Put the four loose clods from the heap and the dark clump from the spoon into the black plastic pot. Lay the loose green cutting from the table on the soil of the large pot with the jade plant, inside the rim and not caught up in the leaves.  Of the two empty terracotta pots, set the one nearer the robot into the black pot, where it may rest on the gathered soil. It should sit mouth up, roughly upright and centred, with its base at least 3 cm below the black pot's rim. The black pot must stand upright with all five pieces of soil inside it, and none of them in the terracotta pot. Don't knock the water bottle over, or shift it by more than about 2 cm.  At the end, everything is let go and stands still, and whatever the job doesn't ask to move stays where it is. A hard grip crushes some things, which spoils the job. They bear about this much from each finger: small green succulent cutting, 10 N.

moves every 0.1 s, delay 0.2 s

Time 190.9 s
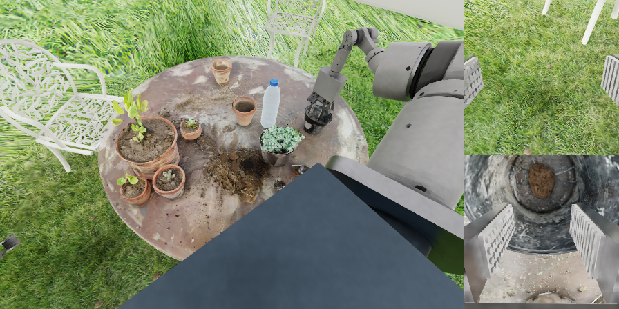C555 R591672424500600500562500421043e622595359 L319687288454568557579501562080e401631181 E464554

R494491496501497500500
R491494494500497500500
R489495493500497500500
R489494493500496500500
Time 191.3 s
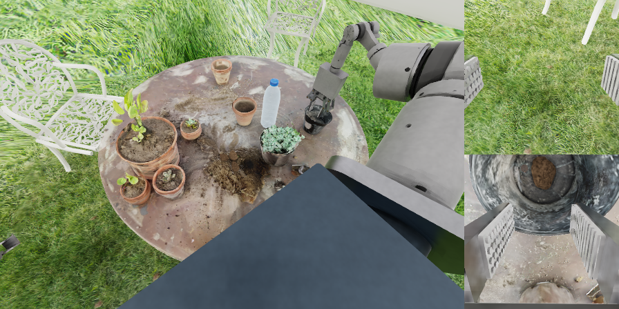C555 R589667422500600500564500423043e623594359 L319687288454568557579501562080e401631181 E464554

R489494493500496500500
R489495493500497500500
R489495493500497500500
R494497496
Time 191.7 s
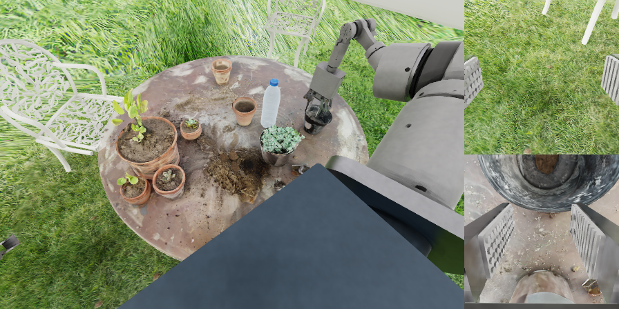C555 R584665419500600500568500426043e623594359 L319687288454568557579501562080e401631181 E464554

R494497495500498500500
R491496493500497500500
R489496493500496500500
R488495493500496500500
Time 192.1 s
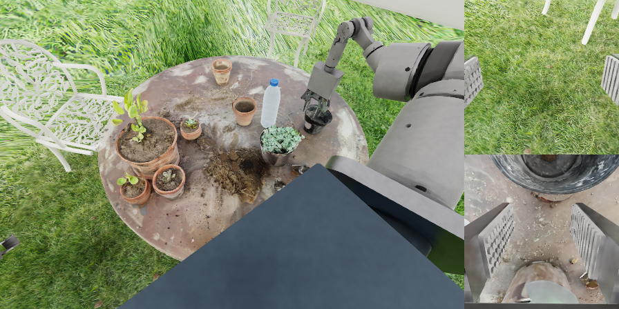C555 R581663417500600500570500429043e622595359 L319687288454568557579501562080e401631181 E464554

R488495493500497500500
R489495493500497500500
R489495493500496500500
R493497495e496504500
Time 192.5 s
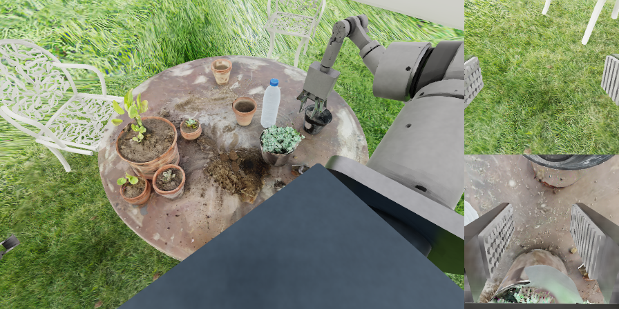C555 R576661414500600500574500433043e622595359 L319687288454568557579501562080e401631181 E464554

R493498495500498500500e495505500
R490497494500497500500
R488496493500496500500
R488496493500497500500
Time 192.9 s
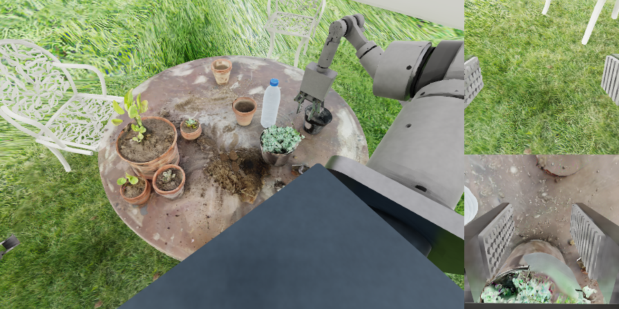C555 R573660411500600500577500436043e620596360 L319687288454568557579501562080e401631181 E464554

R489496493500497500500
R489496492500496500500
R488496492500496500500
R493498496
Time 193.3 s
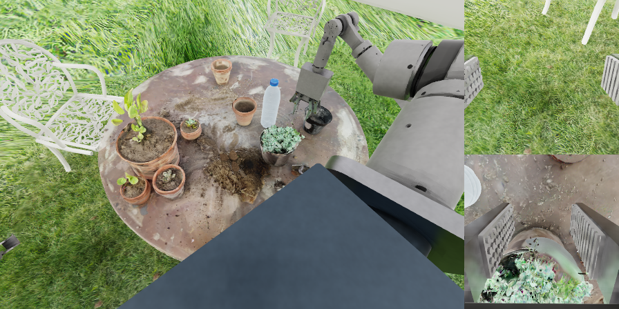C555 R568658408500600500580500440043e619596361 L319687288454568557579501562080e401631181 E464554

R493499496500498500500
R490498493500497500500
R488497492500496500500
R488497493500496500500
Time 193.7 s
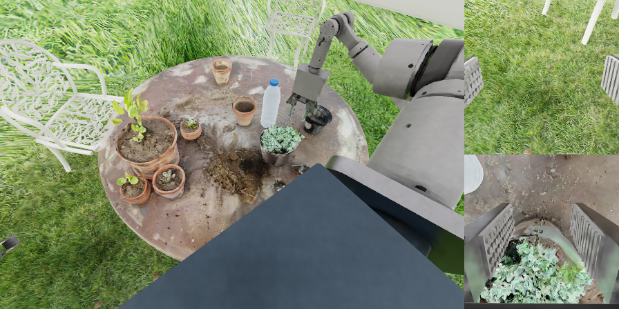C555 R564657405500600500583500444043e617597362 L319687288454568557579501562080e401631181 E464554

R488497493500497500500
R488497492500497500500
R488497492501496500500
R493498496
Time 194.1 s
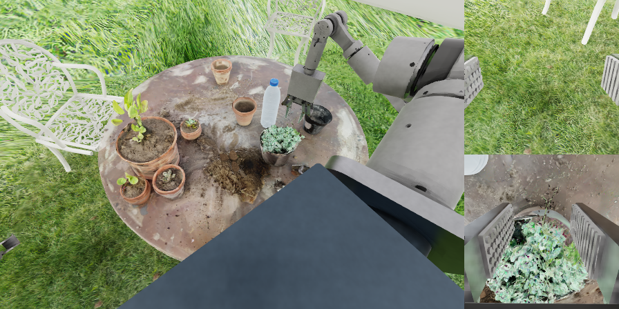C555 R560656402501600500585500448043e615597363 L319687288454568557579501562080e401631181 E464554

R493499496500498500500
R490499493500497500500
R488498492500496500500
R488498492500496500500
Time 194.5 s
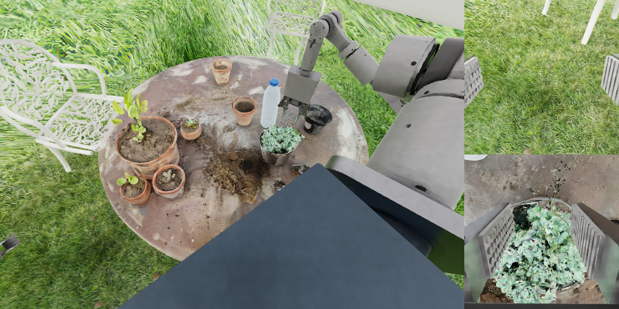C555 R556655399501600501588500452043e613598364 L319687288454568557579501562080e401631181 E464554

R487498493500497500500
R487498493500497500500
R488498492500496501500
R493499495
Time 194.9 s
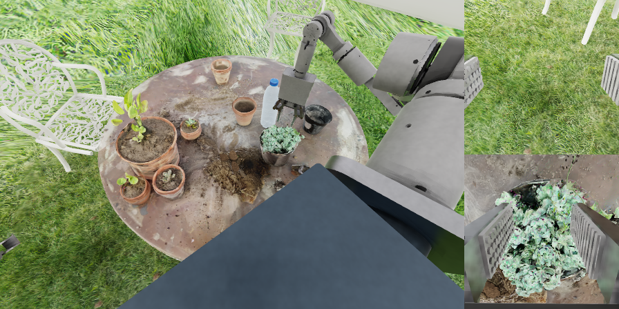C555 R550654395501600501590500457043e610599365 L319687288454568557579501562080e401631181 E464554

R493500495500498500500
R490499493500497500500
R487499492500496500500
R488499493500496500500
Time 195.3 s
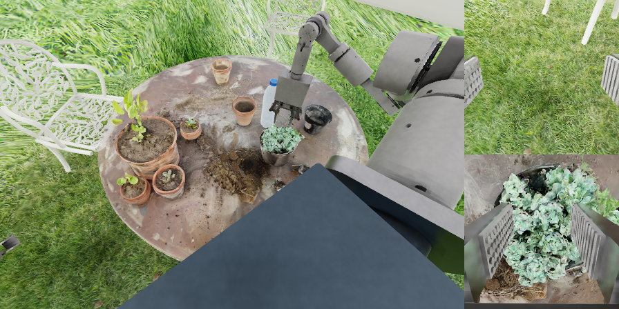C555 R547654393500600501592500460043e608599365 L319687288454568557579501562080e401631181 E464554

R488499493500497500500
R488499492500497500500
R487499492500496500500
R492499495
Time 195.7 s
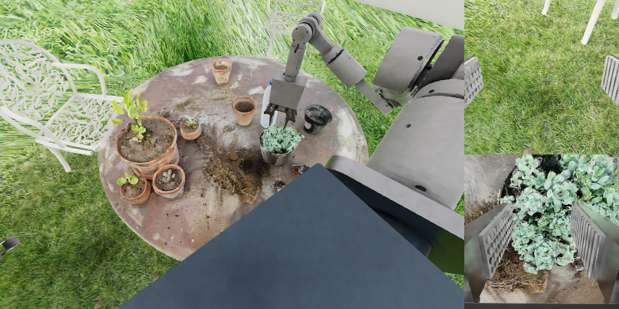C555 R542654390500600501594500465043e604600367 L319687288454568557579501562080e401631181 E464554

R492500495500498500500
R490500494500497500500
R488500492500496500500e493498505
R487500492500496500500e493498506
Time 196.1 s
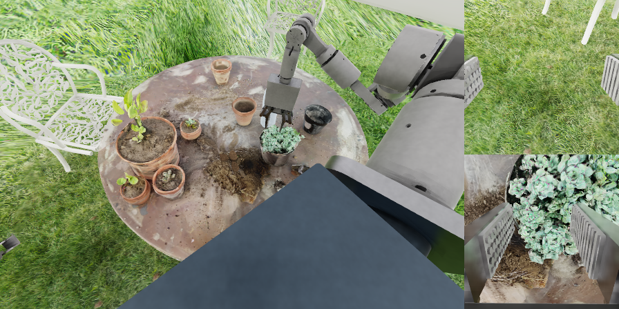C555 R538654387500600501595500469043e601601368 L319687288454568557579501562080e401631181 E464554

R488499493500497500500
R488499492500497500500
R488500492500496500500
R492500495
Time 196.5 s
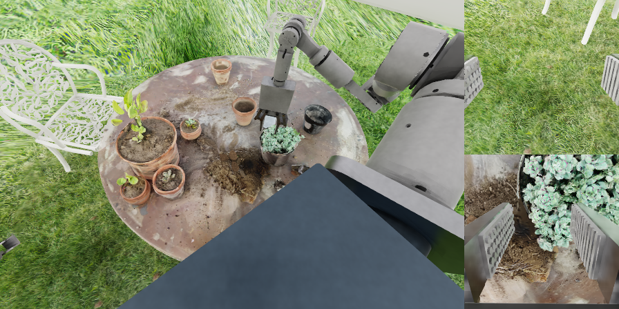C555 R534653384500600501597500474043e597601369 L319687288454568557579501562080e401631181 E464554

R492500495500498500500
R489501493500497500500
R487501492500496500500
R488501492500496500500e492498504
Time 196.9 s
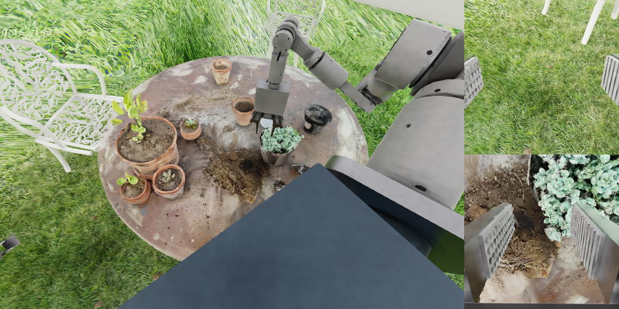C555 R530654381501600501598500478043e594602370 L319687288454568557579501562080e401631181 E464554

R488501492500496501500e493498504
R488501493500496500500
R488501492500496500500
R492500495
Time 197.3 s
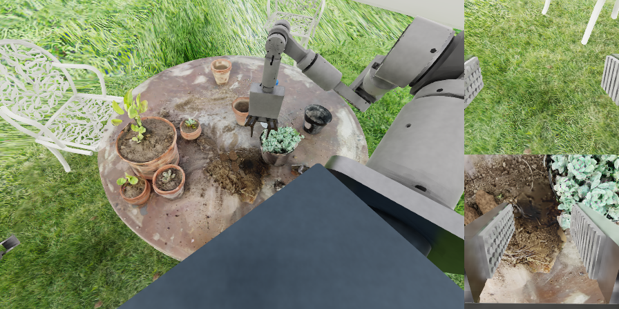C555 R525654378500600501599500484043e590602371 L319687288454568557579501562080e401631181 E464554

R493501495500498500500
R490503493500497500500
R488503492500496500500
R488503492500496500500e491497504
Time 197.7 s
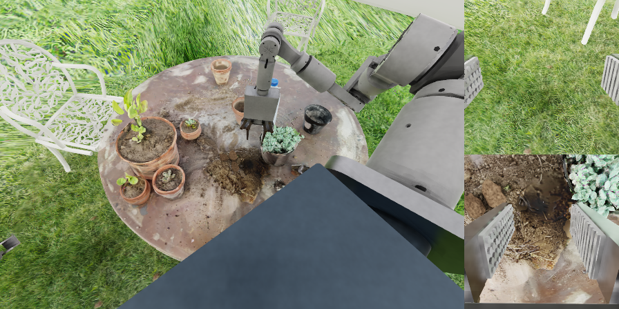C555 R521655375500600501599500487043e586603371 L319687288454568557579501562080e401631181 E464554

R487503492500496500500e492497505
R489503493500496500500
R488503493500496500500
R493502495
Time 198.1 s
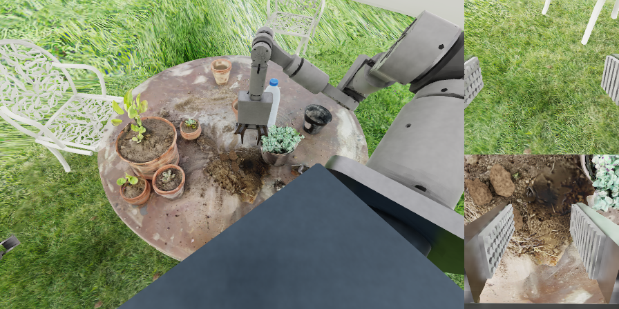C555 R517656372501600501600500494043e582603372 L319687288454568557579501562080e401631181 E464554

R493504496500497500500
R492508495500496500500
R491509493500496500500
R491509493500496500500e496498502
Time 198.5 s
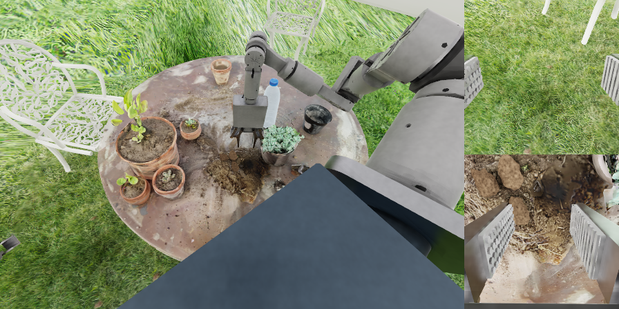C555 R513658369501600501600499498043e579603372 L319687288454568557579501562080e401631181 E464554

R491509494499496500500e496497503
R493508496500497500500
R493508495500497500500
R495506495
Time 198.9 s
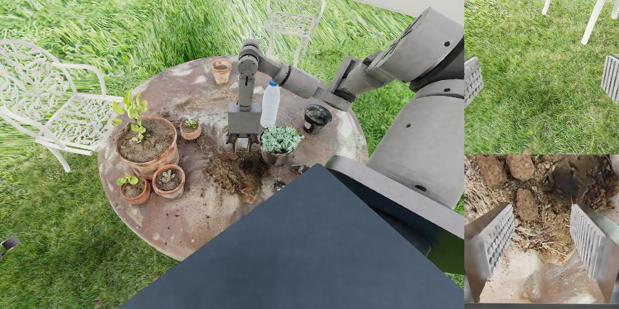C555 R509662367501600501600499504043e577604371 L319687288454568557579501562080e401631181 E464554

R496506497500498500500
R497507498e500497503
R498507498e500496503
R498506499500499500500
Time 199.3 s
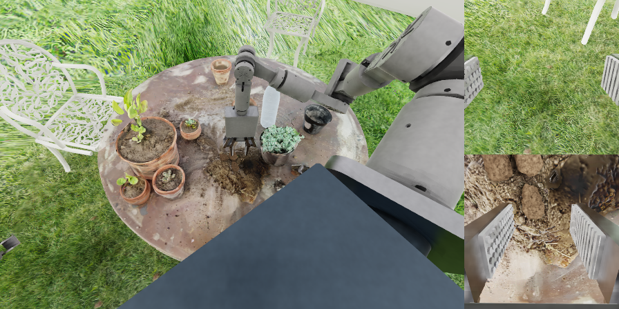C555 R507665365500600501600500507043e576605371 L319687288454568557579501562080e401631181 E464554

R498506499
R499506499500499500500
R498505499
R498504499500499499500
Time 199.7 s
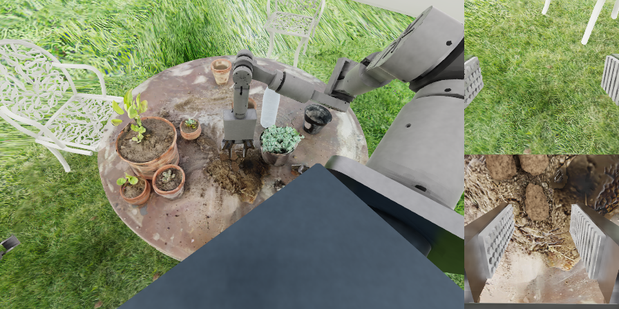C555 R506667365500600501600500508043e576604371 L319687288454568557579501562080e401631181 E464554

R499504499e499496504
R498504498500499500500e501495505
R499503500
R499503499
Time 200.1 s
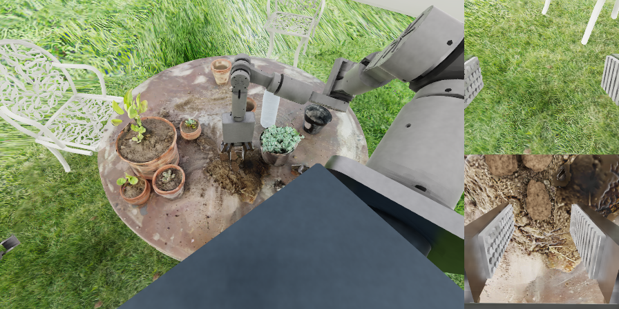C555 R506669364501600501600499510043e575604371 L319687288454568557579501562080e401631181 E464554

R499504499500499500500
R499504499
R499504499
R498503499500499500500e501496504
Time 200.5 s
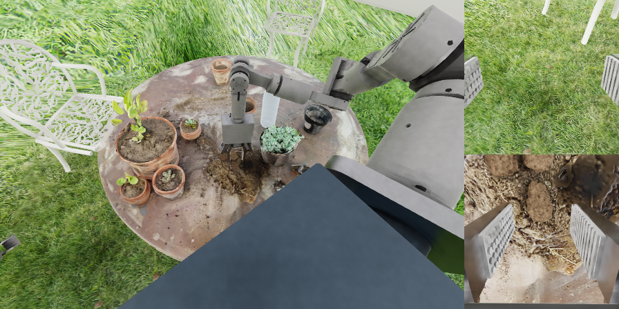C555 R505671364501600501599499510043e575603372 L319687288454568557579501562080e401631181 E464554

R499503499e501495505
R499503500
R499502500
hold
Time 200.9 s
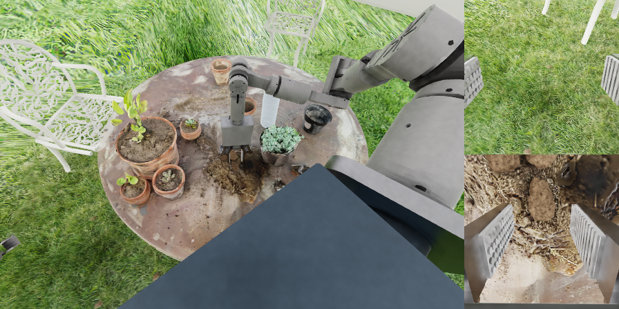C555 R505672363501600501599499512043e575603372 L319687288454568557579501562080e401631181 E464554

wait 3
R500506500
R500511499
R501512499500499500500
R501510499
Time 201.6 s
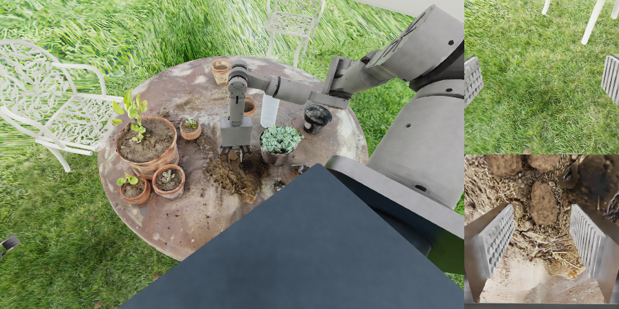C555 R504674364500600501599499511043e575603372 L319687288454568557579501562080e401631181 E464554

R501509500
R500509500
R500508499
R500507499e502498502
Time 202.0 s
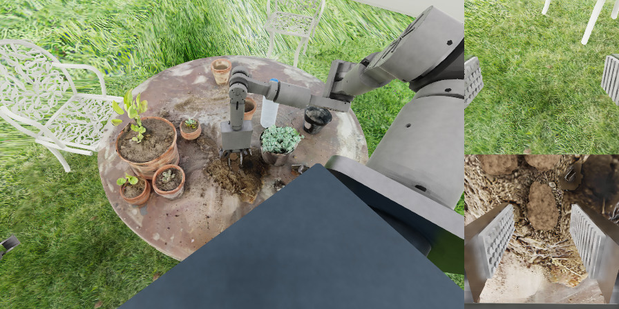C555 R504678364500600501599500512043e576604370 L319687288454568557579501562080e401631181 E464554

R500507500e502497503
R501506501
R501505500
R501505500
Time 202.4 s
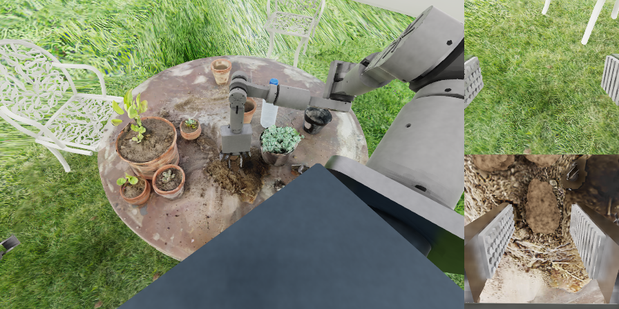C555 R504681363500600501599499513043e576604370 L319687288454568557579501562080e401631181 E464554

R501505500
R500504499
R500503500
R500503500
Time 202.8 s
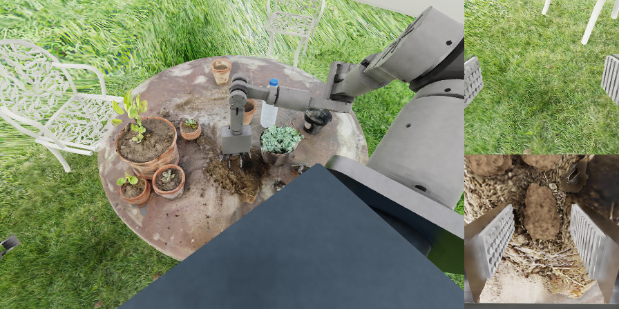C555 R505683364500600501599499512043e577605370 L319687288454568557579501562080e401631181 E464554

R500504500
R500504499
R501504499e501497503
R500504500e501496504
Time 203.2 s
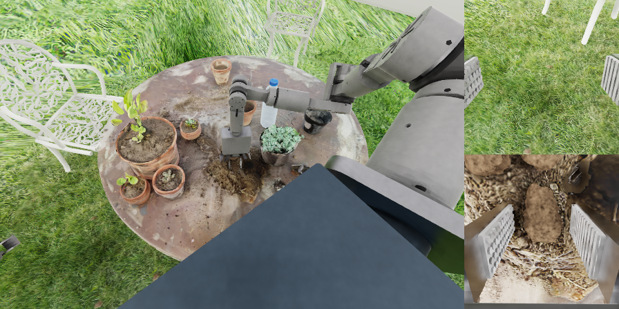C555 R504685364500600501599499512043e577605369 L319687288454568557579501562080e401631181 E464554

R500504501
R500504500
R500503500
R501502501500500500495
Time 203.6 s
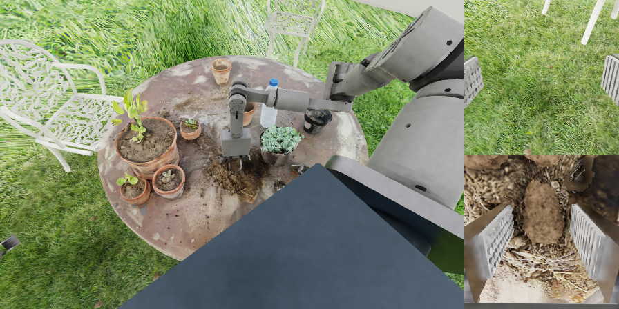C555 R504686363500600501599500513043e577605370 L319687288454568557579501562080e401631181 E464554

R501501501500500500495
R500500500500500500495
R500500500500500500495
R501501500500500500495
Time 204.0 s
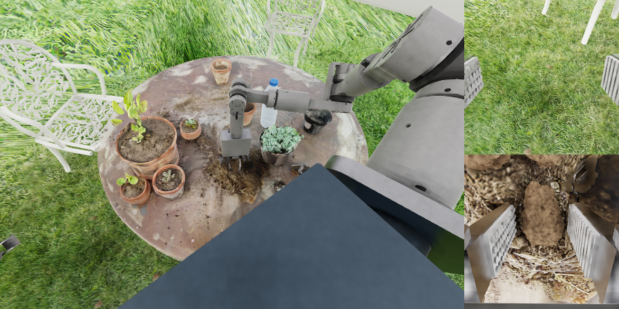C555 R504687363500600501599500513039e577605370 L319687288454568557579501562080e401631181 E464554

R500500500500500500495
R501500500500500500495
R501501500500500500495
R501501501500500499495
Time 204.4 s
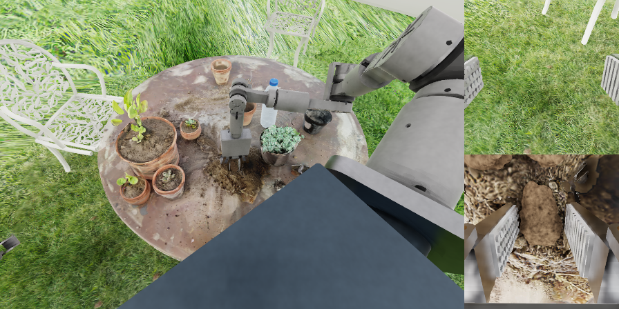C555 R504687363499600501599500513035e577605370 L319687288454568557579501562080e401631181 E464554

R500500501500500500495
R500500500500500500495
R501501500500500500495
R501501500500500500495
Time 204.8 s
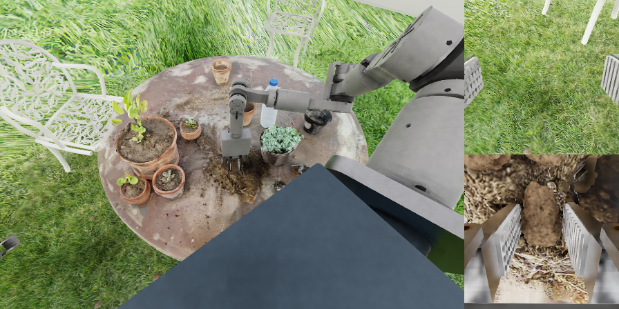C555 R504686363500600501599500513030e577605370 L319687288454568557579501562080e401631181 E464554

R501501500500501500495
R500500500500500500495
R501500501500500499508
hold
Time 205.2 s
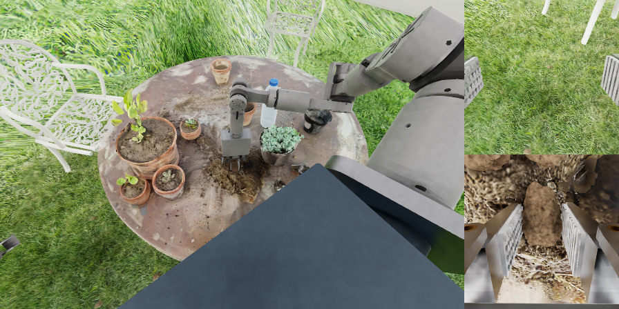C555 R504687363499600501599500513029e577605370 L319687288454568557579501562080e401631181 E464554

hold
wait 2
R500495500
R501489500
R501486501
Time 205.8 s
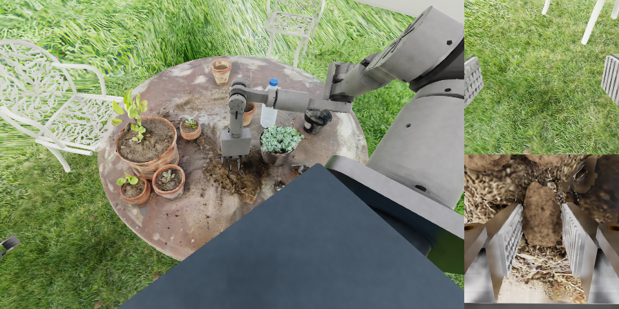C555 R504686363500600500599500513029e576604370 L319687288454568557579501562080e401631181 E464554

R500485502
R500486502
R502487504
R504488506
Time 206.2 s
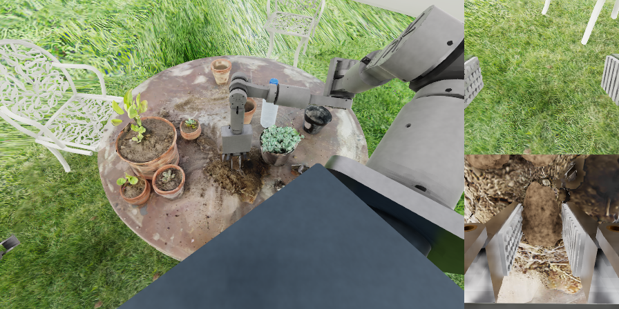C555 R505681363501600500599499513029e577603372 L319687288454568557579501562080e401631181 E464554

R505489508
R506489508
R506489508
R505489508e506486510
